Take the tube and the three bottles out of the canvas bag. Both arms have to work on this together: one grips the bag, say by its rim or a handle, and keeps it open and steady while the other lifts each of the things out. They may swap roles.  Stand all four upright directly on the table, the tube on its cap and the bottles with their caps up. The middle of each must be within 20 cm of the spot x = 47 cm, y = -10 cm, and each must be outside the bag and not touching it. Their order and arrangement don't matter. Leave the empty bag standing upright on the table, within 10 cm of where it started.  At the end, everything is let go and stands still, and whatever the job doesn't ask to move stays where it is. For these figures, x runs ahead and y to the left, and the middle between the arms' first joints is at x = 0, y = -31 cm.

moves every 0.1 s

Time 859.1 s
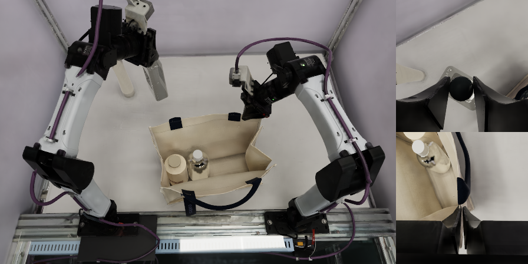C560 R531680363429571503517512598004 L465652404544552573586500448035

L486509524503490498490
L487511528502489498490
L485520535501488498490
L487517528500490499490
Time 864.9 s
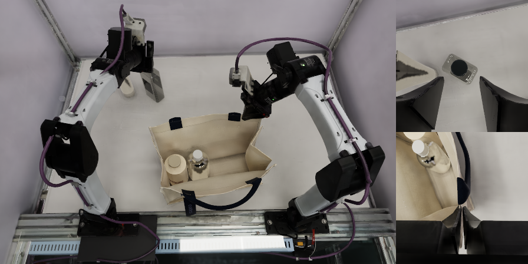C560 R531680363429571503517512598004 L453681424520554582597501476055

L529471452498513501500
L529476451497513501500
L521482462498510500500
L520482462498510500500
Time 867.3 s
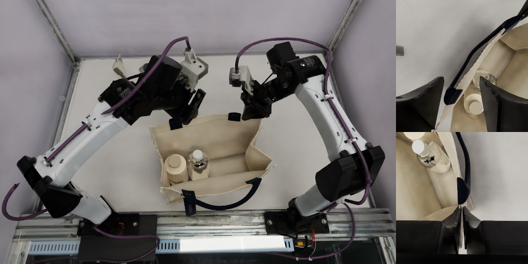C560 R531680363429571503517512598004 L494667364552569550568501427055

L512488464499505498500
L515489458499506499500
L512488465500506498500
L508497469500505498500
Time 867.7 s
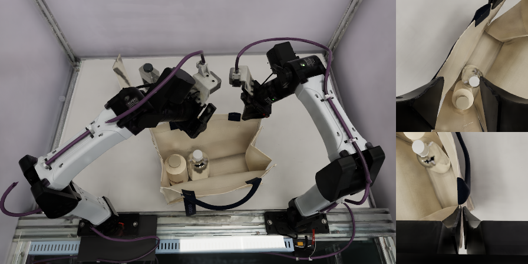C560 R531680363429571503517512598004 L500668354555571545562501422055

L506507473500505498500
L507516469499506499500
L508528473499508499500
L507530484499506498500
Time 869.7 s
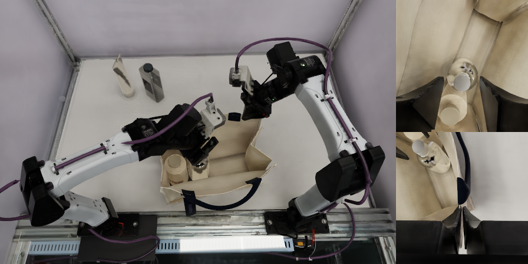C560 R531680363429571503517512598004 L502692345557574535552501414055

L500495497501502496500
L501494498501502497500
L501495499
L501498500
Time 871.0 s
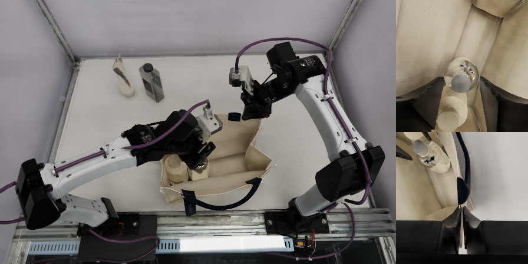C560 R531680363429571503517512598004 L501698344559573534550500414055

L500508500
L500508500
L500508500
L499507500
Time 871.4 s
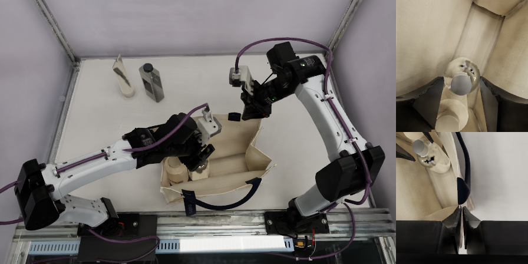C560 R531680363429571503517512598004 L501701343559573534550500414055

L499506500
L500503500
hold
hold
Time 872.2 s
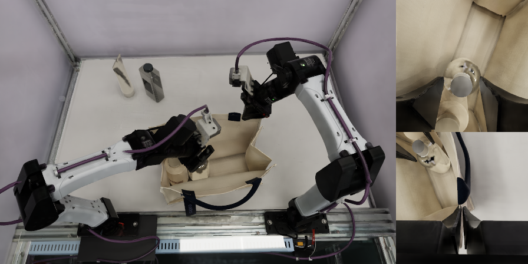C560 R531680363429571503517512598004 L501702344560572535550500414055

L499500500500500500460
L500500500500500500460
L500500500500499500472
L500500500500499500472
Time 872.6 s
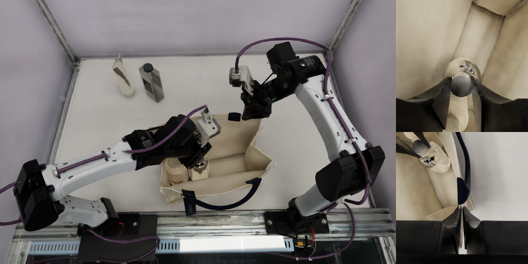C560 R531680363429571503517512598004 L501702343560572535550500413029

L500500500500499500472
L501495501
L502491501
L505480501
L508470502
L511455503
L515441505
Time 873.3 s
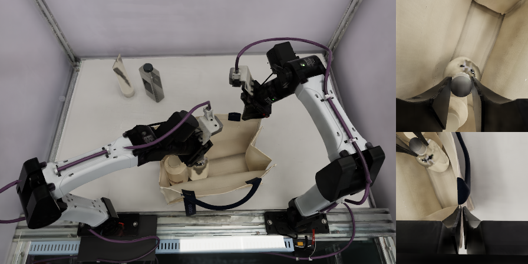C560 R531680363429571503517512598004 L501699343557575533550500413029

L515430504502500496490
L514425503502500495490
L512424503502499495490
L509426501502499496490
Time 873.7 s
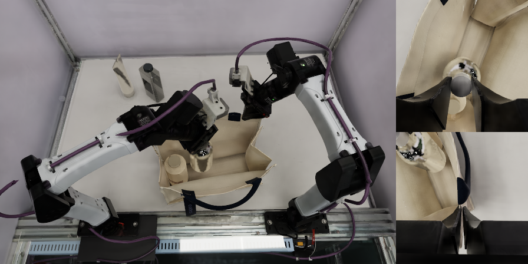C560 R531680363429571503517512598004 L504679345558574533550500413029

L506428500502499497490
L503430498501499497490
L494430497502499495490
L485430495503499494490
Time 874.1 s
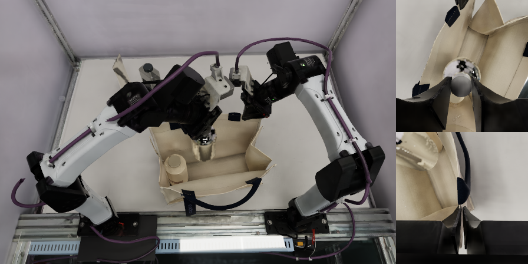C560 R531680363429571503517512598004 L505659345560573534550500413029

L474434493504499492490
L468436493505499491490
L468445495505500491490
L471450495505501492490
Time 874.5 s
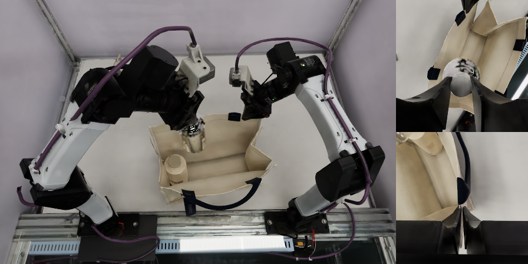C560 R531680363429571503517512598004 L496642343563568538552500415029

L480458495504502492490
L488466496504502493490
L496478498503503494490
L500485499502503495490
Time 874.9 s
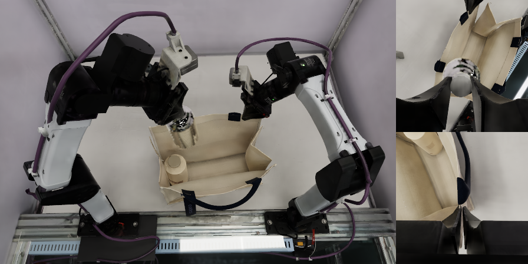C560 R531680363429571503517512598004 L490635342564566539552500415029

L504488500503502495490
L506486501504502494490
L508483502505502493490
L508483503505502493490
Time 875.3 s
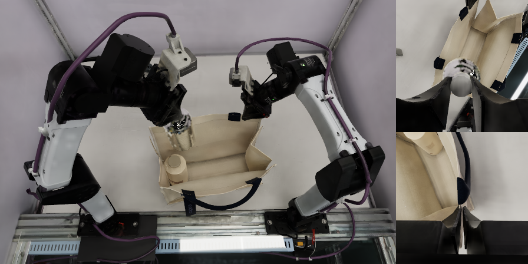C560 R531680363429571503517512598004 L489636342564567538552500415029

L508483503505502493490
L507488502503502494490
L506492502502501496490
L505494502502500497490
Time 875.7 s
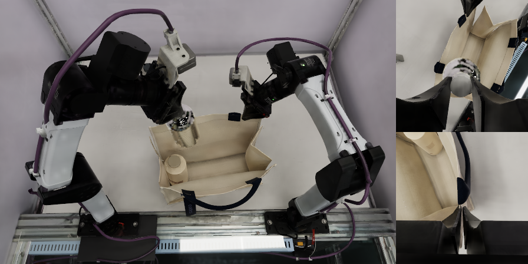C560 R531680363429571503517512598004 L490633342567564539550500414029

L504496502
L502497502
L501499502
hold
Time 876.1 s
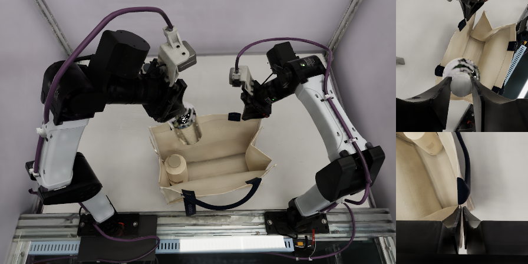C560 R531680363429571503517512598004 L491632342568562540550500414029

hold
L498502500
L497501500
L497500499
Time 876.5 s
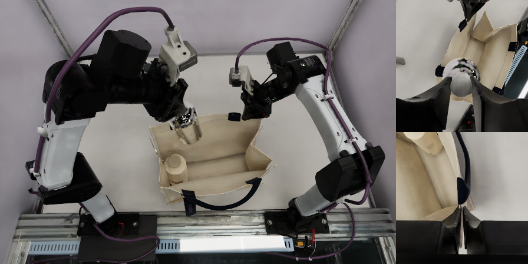C560 R531680363429571503517512598004 L492632343568562540551500414029

L498500499
L498500499
L498500498
L498500498
L498500498
L491500506499498500490
L483500514500496499490
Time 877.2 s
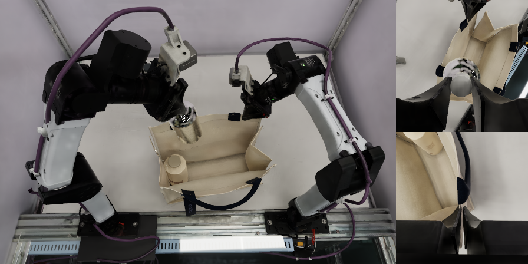C560 R531680363429571503517512598004 L491632343567562541552500414029

L474500524500493499490
L467499531501491499490
L470495531502493498490
L473496531502495498490
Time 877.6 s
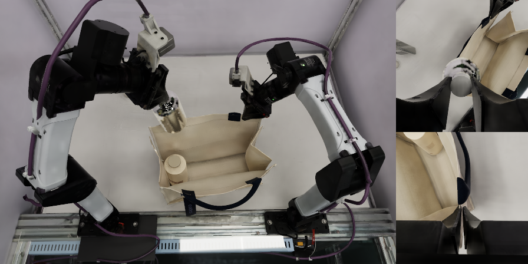C560 R531680363429571503517512598004 L479632353561562550564500423029

L476498530502496498490
L475499531502496498490
L485499522
L485500522502500498490
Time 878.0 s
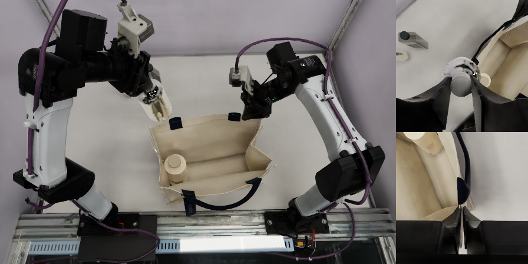C560 R531680363429571503517512598004 L470633362555562556571500430029

L485502524501500498490
L480505530501498498490
L484503525
L485509525501499499490
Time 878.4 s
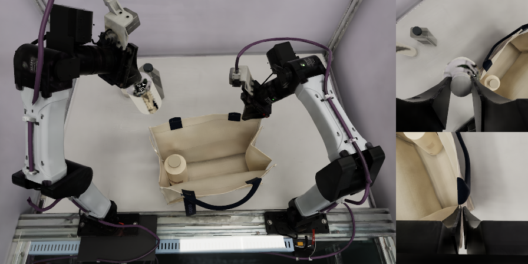C560 R531680363429571503517512598004 L461635370550562560577500436029

L486512524501499498490
L482517528500498498490
L485510522
L486509522503499499490
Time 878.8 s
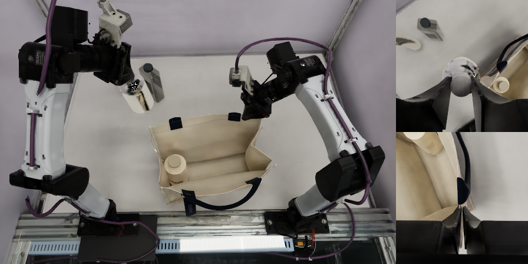C560 R531680363429571503517512598004 L454642377545565561581498442029

L487512520503499498490
L483520522501498498490
L486514517
L485514519502498499490
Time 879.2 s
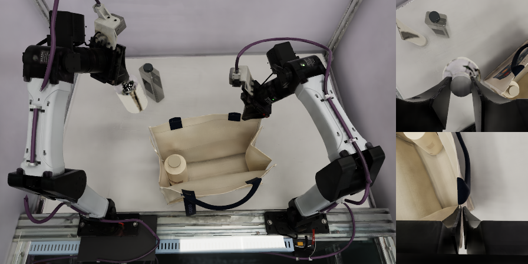C560 R531680363429571503517512598004 L448649382541567562585497447029

L486514521503499499490
L482522524502497500490
L485516518
L484515519501498500490
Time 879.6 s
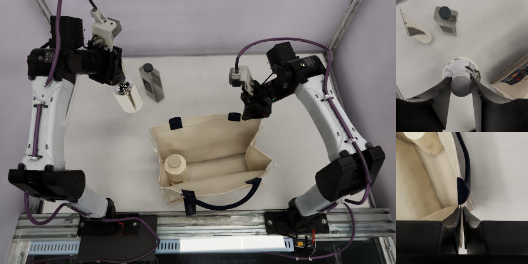C560 R531680363429571503517512598004 L443656387537568563587497451029

L483515521502497500490
L478523526500496500490
L482522520499497500490
L481523521499497501490
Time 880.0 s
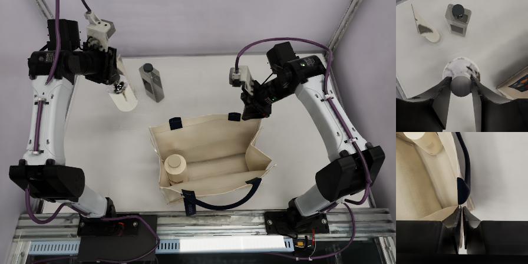C560 R531680363429571503517512598004 L436662392533568566590498457029

L482526524499497501490
L477533528498495501490
L480528524497496501490
L480531523497496502490
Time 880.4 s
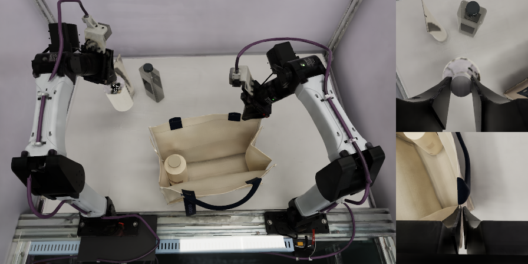C560 R531680363429571503517512598004 L430669398528570566593498462029

L482533522498496501490
L482535522498496501490
L481543522497496501490
L482546522497496501490
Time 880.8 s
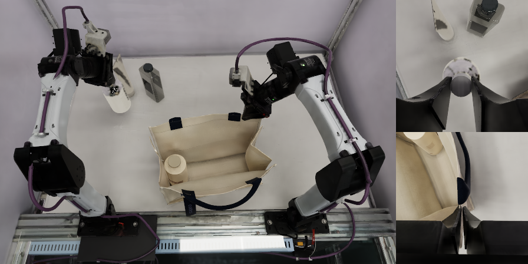C560 R531680363429571503517512598004 L426677402525571566594498466029

L486541519498497501490
L490539516
L492534514
L494531512
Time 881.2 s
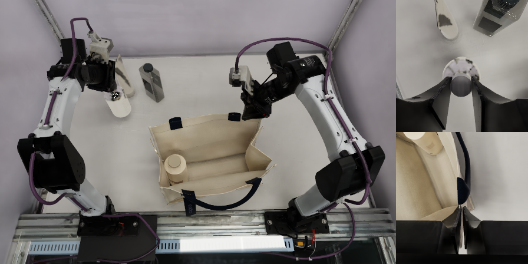C560 R531680363429571503517512598004 L423690406522572565595499469029

L494527509500499499490
L495523508
L496520507
L496518506
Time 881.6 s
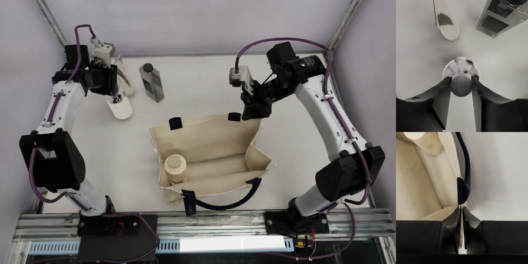C560 R531680363429571503517512598004 L423696407522572566595500469029

L496518504
L497518503
L497518502
L497518502
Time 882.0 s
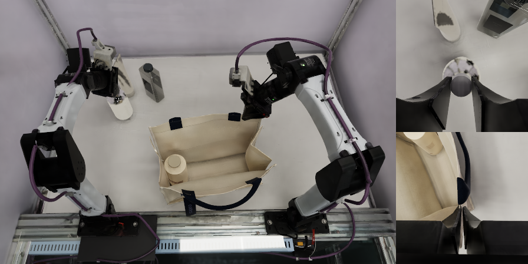C560 R531680363429571503517512598004 L423699408522571567595500469029

L497517502
L497514501
L497511501
L497510500
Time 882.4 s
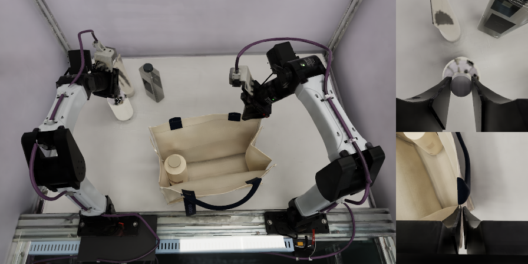C560 R531680363429571503517512598004 L423700408522571567595500469029

L497509500
L497509500
L498509499
L499507499
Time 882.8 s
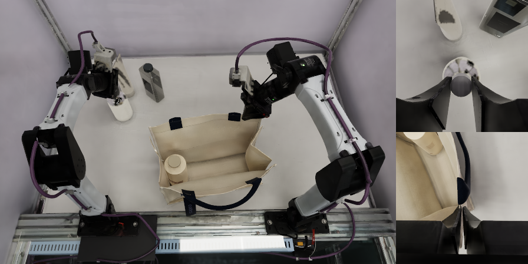C560 R531680363429571503517512598004 L422702409521572566595500470029

L501503498
L502502498
L502502498
L502502498
L502502498
L502502498
L502502498
L502502498
L502502498
L502501498
L502501498499501500527
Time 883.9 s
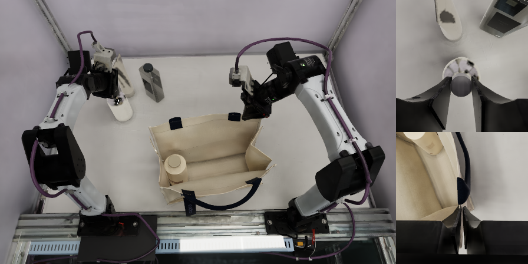C560 R531680363429571503517512598004 L422702409522572566595499470029

L501502498499500500527
L501501498499500500525
L499503497
L498504496498499501500
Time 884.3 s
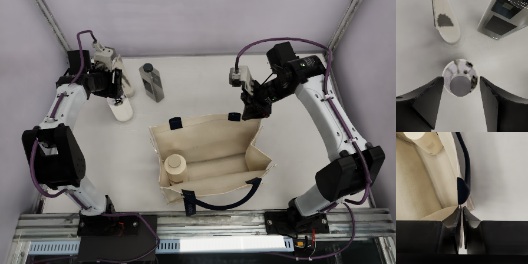C560 R531680363429571503517512598004 L423702409523570567595498468055

L498504496498499502500
L498504496498499501500
L497494492498499501500
L495483489498499501500
L495463482
L494441478
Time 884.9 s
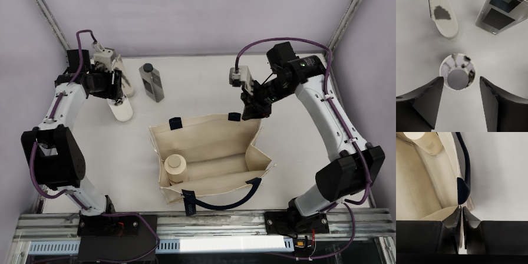C560 R531680363429571503517512598004 L423699407524573564595497469055

L507433470501504502500
L522437460499508503500
L533459455496512503500
L538476455493513503500
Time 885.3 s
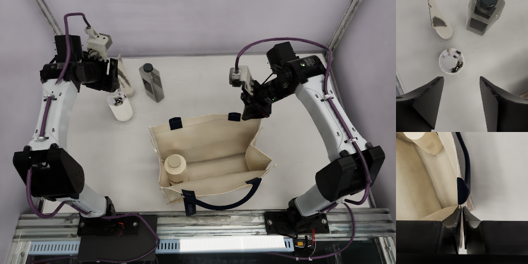C560 R531680363429571503517512598004 L427680400525570567594499465055

L536486459492512504500
L522491471494508503500
L521487473496508504500
L521483472498508504500
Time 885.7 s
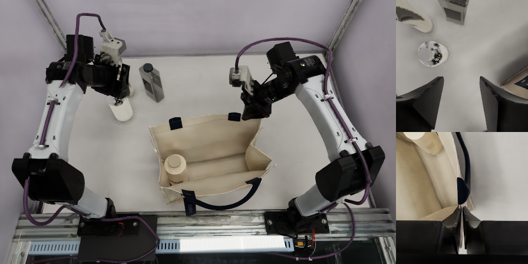C560 R531680363429571503517512598004 L438677390532575557589497455055

L527478469498510504500
L522480475500508503500
L521480475499508503500
L520483473498507504500
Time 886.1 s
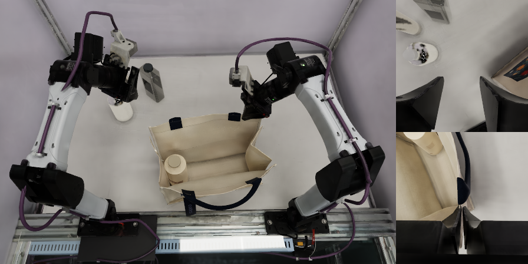C560 R531680363429571503517512598004 L447672384536576554584498446055

L526481470497509504500
L521486475498507503500
L520488474497506503500
L520490472497505504500
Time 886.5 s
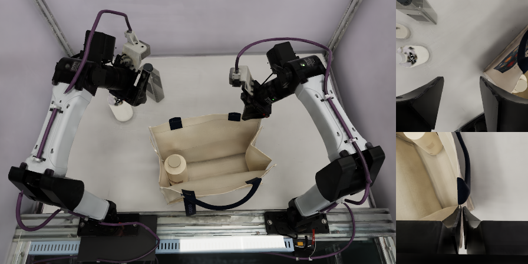C560 R531680363429571503517512598004 L456668377540578548578498438055

L525486468497507504500
L520488475498505503500
L518491475498505503500
L518495474497504504500
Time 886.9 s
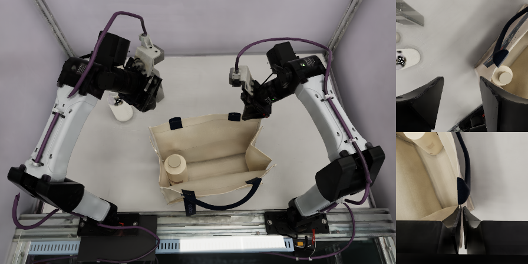C560 R531680363429571503517512598004 L464664370543579544573499432055

L525495468497506504500
L520494475498505503500
L518497476498504503500
L518499476498504504500
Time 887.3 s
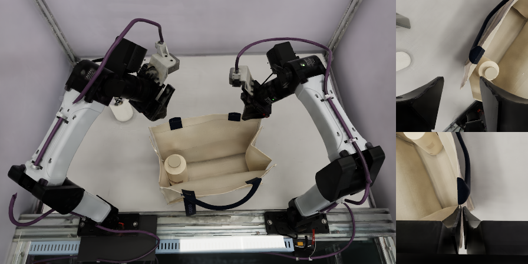C560 R531680363429571503517512598004 L473663361545581538566498425055

L525500470498506504500
L521499476499505503500
L519501478498504504500
L519504478498504504500
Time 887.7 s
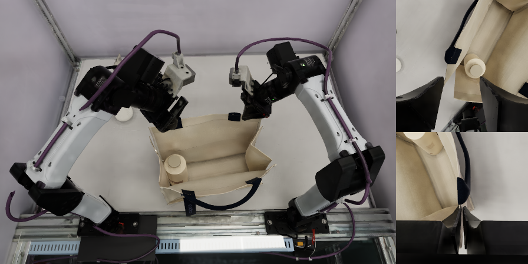C560 R531680363429571503517512598004 L481663352547582533559498419055

L525506473498506505500
L521506478498505504500
L514518484499504505500
L509528488499504505500
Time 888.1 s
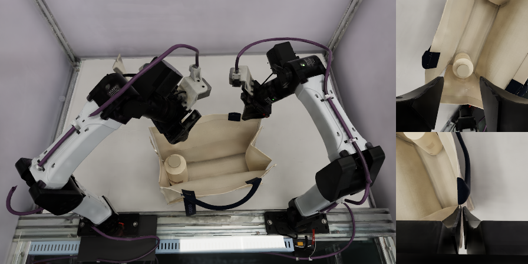C560 R531680363429571503517512598004 L488666344547584527552498415055

L510537486499506505500
L507541488500507503500
L504536495502506500500
L500532501503504498500
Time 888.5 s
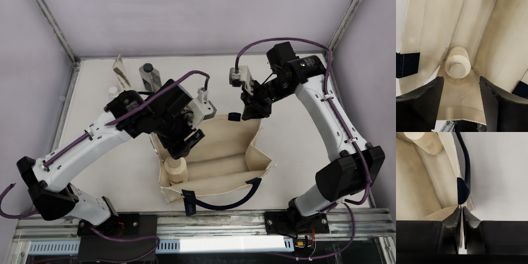C560 R531680363429571503517512598004 L488680339542588520548497412055

L502524503504505497500
L505513505504504496500
L505511505503504497500
L504510504503504497500
